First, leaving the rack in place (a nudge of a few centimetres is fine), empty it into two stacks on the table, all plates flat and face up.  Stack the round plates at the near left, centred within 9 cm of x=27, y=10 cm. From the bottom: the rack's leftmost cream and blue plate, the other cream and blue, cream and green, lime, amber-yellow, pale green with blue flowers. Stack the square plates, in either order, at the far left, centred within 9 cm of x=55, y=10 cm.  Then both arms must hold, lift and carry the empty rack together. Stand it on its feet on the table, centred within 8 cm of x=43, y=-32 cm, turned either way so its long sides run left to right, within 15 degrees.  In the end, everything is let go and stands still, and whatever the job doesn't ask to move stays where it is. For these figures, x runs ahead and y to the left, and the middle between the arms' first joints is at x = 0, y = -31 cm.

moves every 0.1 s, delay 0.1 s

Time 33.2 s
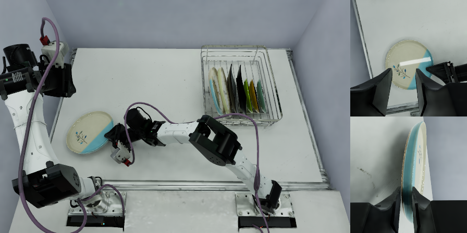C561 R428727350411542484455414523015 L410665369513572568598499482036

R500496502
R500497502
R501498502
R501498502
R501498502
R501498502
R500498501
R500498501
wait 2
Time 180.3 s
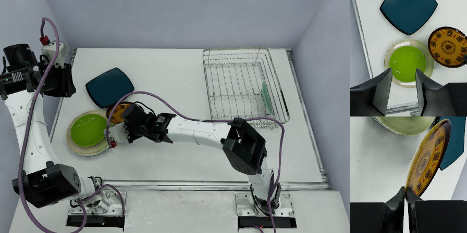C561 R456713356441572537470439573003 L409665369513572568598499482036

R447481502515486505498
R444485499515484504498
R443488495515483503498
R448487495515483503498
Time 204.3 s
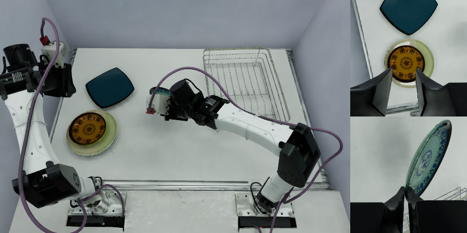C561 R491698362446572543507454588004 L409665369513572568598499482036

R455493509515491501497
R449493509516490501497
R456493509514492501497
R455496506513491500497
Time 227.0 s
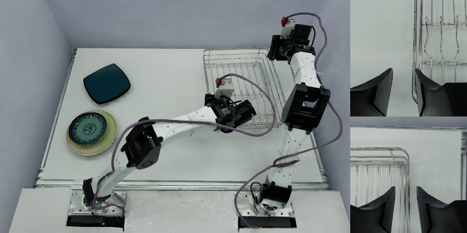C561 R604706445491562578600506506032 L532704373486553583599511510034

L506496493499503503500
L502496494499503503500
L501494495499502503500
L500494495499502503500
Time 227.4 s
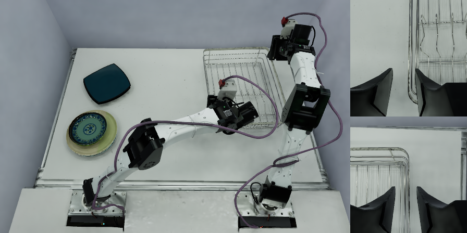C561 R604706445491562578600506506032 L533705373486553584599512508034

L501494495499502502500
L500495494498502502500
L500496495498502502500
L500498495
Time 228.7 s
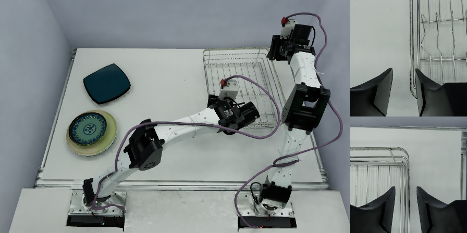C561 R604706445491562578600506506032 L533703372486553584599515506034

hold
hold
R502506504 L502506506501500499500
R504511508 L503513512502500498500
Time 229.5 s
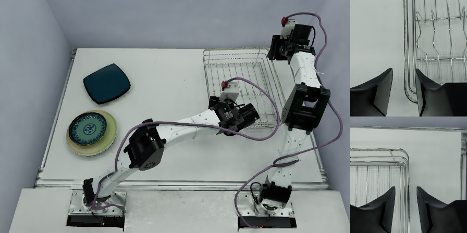C561 R604706446492562578600506506032 L535707373489553584599513505034

R501524509 L498515511
R501524508 L498514510
R501523507 L498513509
R501524507 L497514508
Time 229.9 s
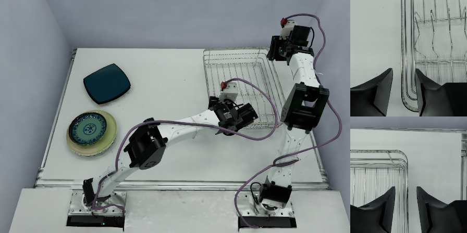C561 R604707447492561579600506506032 L536709374489553584599513505034

R501527506 L496515508
R501530506 L496515509
R501531505497501501500 L496515508
R501529504497501501500 L496512507
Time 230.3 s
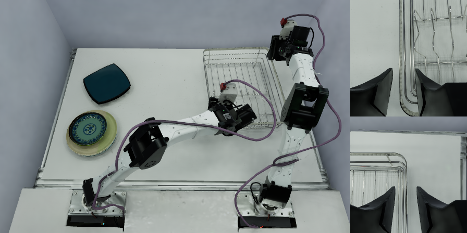C561 R605709448492560580600505506032 L536712375489553584599513505034

R501526503497501501500 L496509506
R501525502496501501500 L496507506
R501525501496501501500 L496506506
R501526501496501501500 L496506506
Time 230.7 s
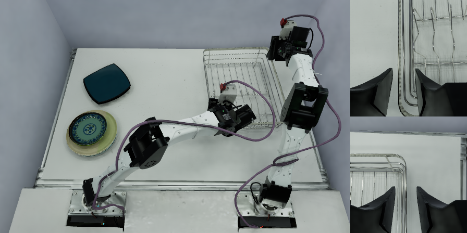C561 R605709449492560580600505506032 L536713375489553584599513505034

R502524500496501501500 L495506505
R501515500 L495506505
R501505500 L497505503
R500496500 L499502501
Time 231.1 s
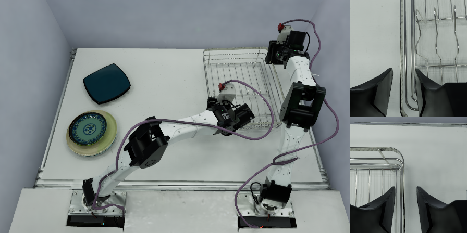C561 R605717449492563577600506505032 L534715377488553584599514506034

R500494501
R500494501 L501499499
R500494501 L501498499
R500494500 L501498499
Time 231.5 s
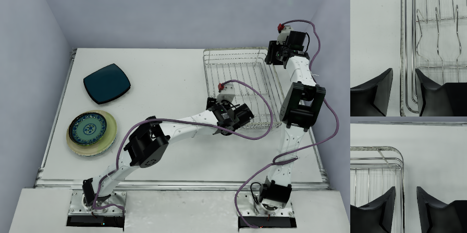C561 R605717449492563577600506505032 L534715377488553584599514506034

R500494500 L501498499
R500494500 L501498499
R500494501 L501498499
R500494501 L501498499
R500494500 L501498499
R500495500 L501498499
R500495500
R500495500
R500495500
R500495500
R500495501
R500495501
R499494501501500499494 L498497500501500499481
R499493500501500500494 L497495500501500499481
R499494500500500500487 L498496500501500499470
R499494500500500500487 L498495500501500499483
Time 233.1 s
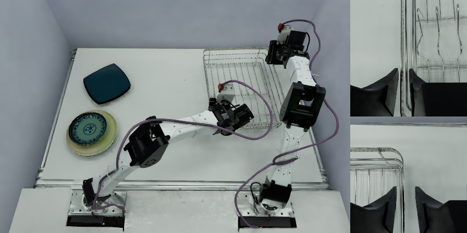C561 R605716449492563578600506505025 L534716377487553584599514506009

R499494500500500500487 L499494500501500499491
R499497499500500500490 L499494500
R499499499500500500492 L499494500
R499499499500500500493 L499494500
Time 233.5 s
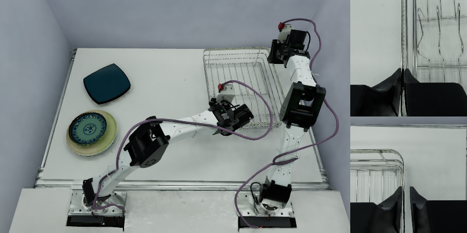C561 R605715449492562578600506505006 L534716377487553584599514506005

R501499499500500499495 L499494500
L499494500
L499494500
L499494500
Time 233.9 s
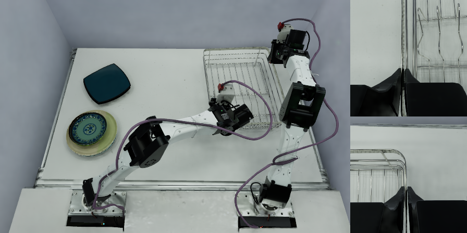C561 R604715449492562578600506506004 L534716377488553584599514506005

R500487498500500500504 L498482500
R500475498 L497470501
R500465492499504500500 L490460503501504499496
R500455489499507500500 L484452506501507499496
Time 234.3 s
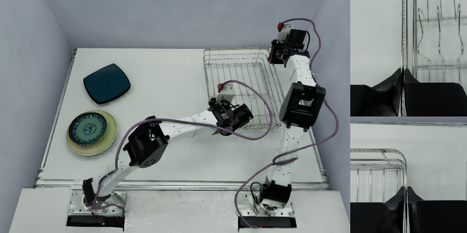C561 R605715448493564576600506505004 L533715377488553584599514505005

R499455482499512501500 L473455512501512498496
R500453479501516500500 L467460519502516497496
R502457487504514499500 L475473519503513498496
R504468482503516499500 L476482523503515499496
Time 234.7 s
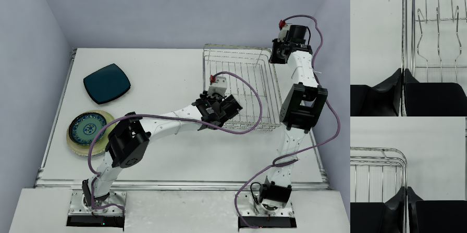C561 R602707440500571571600506494004 L522703378499555584599513493004

R506480478501518499500 L477491525503518500496
R503492468498521500500 L472499527502521500496
R498491467498522501500 L467496530502522501496
R497485468500523500500 L468491534503523501496
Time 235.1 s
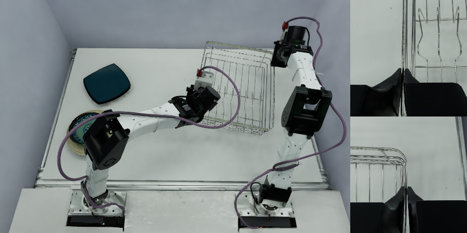C561 R602707431509575566598505480004 L514703382511556582597511479004

R497482467501524500500 L470489535505523500496
R495484463500524501500 L473491534505524500496
R493489460498524502500 L474493533505524500496
R491493459497524503500 L477494533505525500496
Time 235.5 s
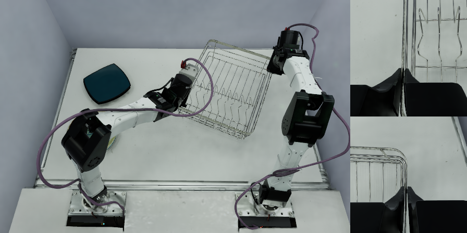C561 R598704419523577559591504458004 L501702391530556577590509458004

R489496458496525503500 L478495532504525500496
R494497470498519502500 L487495524504519501496
R492497469498519502500 L488494523505519500496
R490498467498520503500 L489494524505520500496
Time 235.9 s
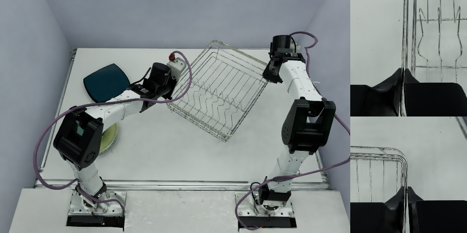C561 R594703408531581550582504443004 L494703398543556570582508443004

R491498473498517503500 L493494522505517500496
R490498471499519502500 L493494526505518499496
R488499469498520502500 L494494528505519499496
R490502472498518502500 L497496526504517500496
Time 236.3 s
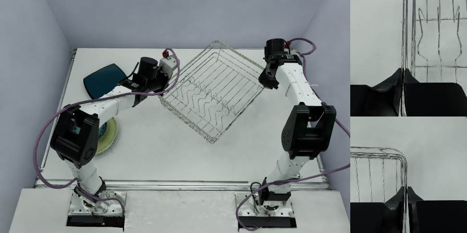C561 R589703400534583544575505434004 L489702401551556565574509434004

R488502468497519502500 L496498527503519499496
R484504466497520503500 L496498527503520499496
R486504469497518503500 L497499525503518499496
R482504467497518503500 L497500524503519498496
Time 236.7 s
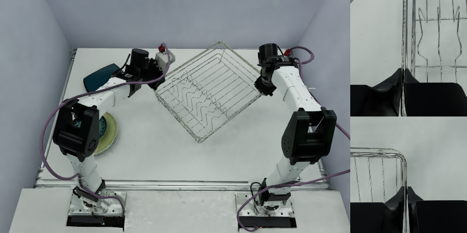C561 R584702390538586535562505422004 L485702408561556556562509422004

R480505465497519504500 L498499524503519498496
R483505469497518503500 L500499522503518498496
R479505467497518503500 L500500522503519498496
R476506465496519504500 L500500521502520498496
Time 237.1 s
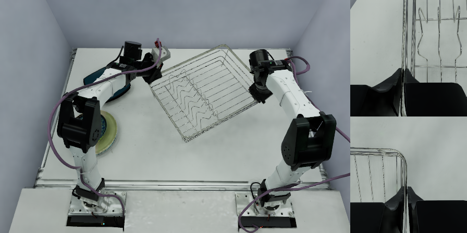C561 R578702383539587530552506415004 L482702413568556548553509416004

R478507468496517504500 L501501520502518498496
R475508466496518504500 L502502519502519497496
R472509464496519505500 L502504516501520497496
R474509467496518505500 L503504515501519497496
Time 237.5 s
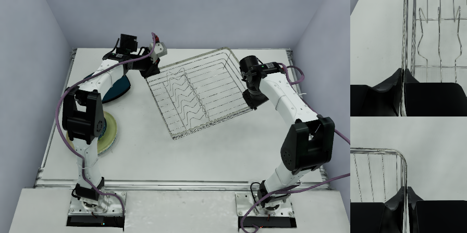C561 R570703374539589522538506408004 L480702419574556538539510409004

R471510466496518505500 L504506515501520496496
R469512465495519506500 L504508512500520496496
R472512468495517505500 L504508510501519496496
R474517471495516505500 L505514507500517496496
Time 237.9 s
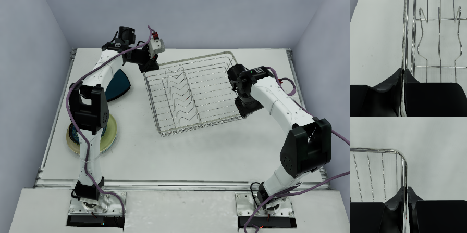C561 R561704367538591517524508403004 L480702425578556527525511404004

R478520474495514505500 L504518503499515496496
R483520478496512504500 L506517502500513495496
R487520483497510503500 L506518502500511495496
R491518488497507502500 L505517501500509494496
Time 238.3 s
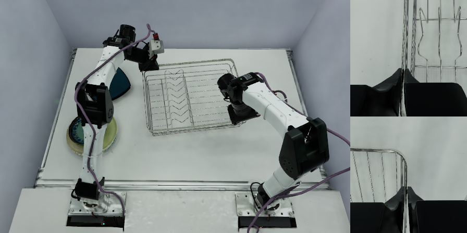C561 R556709361536593511516506401004 L479707425580557519517510402004

R493517493499506501500 L505514503501508494496
R495514496499505501500 L505510504502507494496
R496514498499504500500 L505509504502506494496
R498513499499503500500 L505509504502505493496
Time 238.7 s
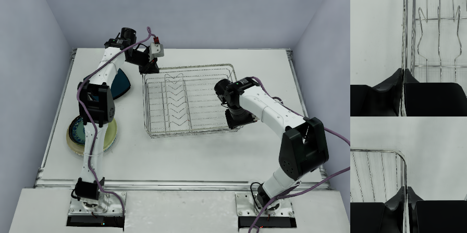C561 R554712359535593509512505401004 L479711425580558516513509401004

R499515500499503500500 L506510504502505493496
R499516499499503500500 L506513504501504493496
R500516499499503499500 L506513503501504493496
R500512499498503499500 L506511503501504493496
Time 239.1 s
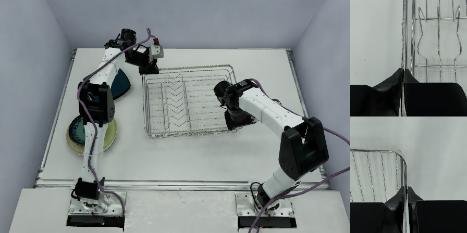C561 R554714359534593510512506401004 L479712425580558516513509401004

R500512499498503499500 L506508503501504494496
R501511499498503499500 L507505503501504494496
R501511499498503499500 L507505503501504494496
R501511499498503499500 L507504503501504494497
R500511499498503499500 L507505503501504494497
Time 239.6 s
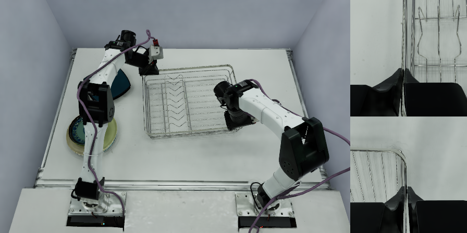C561 R554714359534593510512507401004 L479714425581557516512509401004

R500511499498503499500 L506504502501504495497
R500510499498502499500 L505503501500503496496
R501510498497502499500 L505502500500503496496
R501510498497501499500 L505501499500502497496
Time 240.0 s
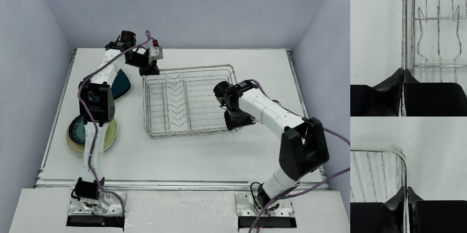C561 R554714359534593511511507401004 L480715426582555515511510401004

R501510498497501498500 L504500498
R500510497497501499500 L504500498
R500510497497501499500 L502499499
R501510498497501499500 L502499499
R501510497497501498500
R501510497497501499500
R501510497497501499500
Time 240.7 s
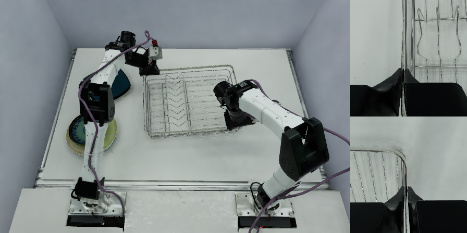C561 R554714359534593511510508401004 L480715426583553514511510401004

R502510498497501498500
R501510497497501498500
R501506497497501498514 L501500499500500500514
R501501498497501499511 L501500499500500500510
R502501497496501498531 L501500499499500500531
